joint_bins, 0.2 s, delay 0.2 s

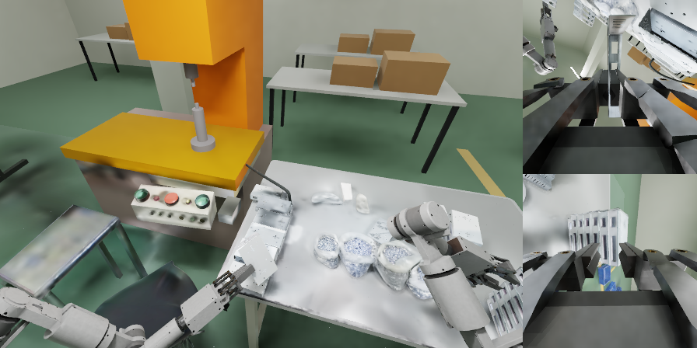R joints 117 -85 -88 -96 -63 128 -15, 441 -618 221, -12 -88 -47, -12 -46 88, 29. L joints 56 75 17 -59 96 74 -10, 511 41 161, 60 -78 18, 73 44 -52, 2. Torso joints 21. Base. Camera 101 0 828, 79 0 -61, 0 -100 0

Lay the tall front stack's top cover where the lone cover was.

124 129 136 130 129 122 129 102 145 145 113 123 108 139 104 0 128 128 128 128
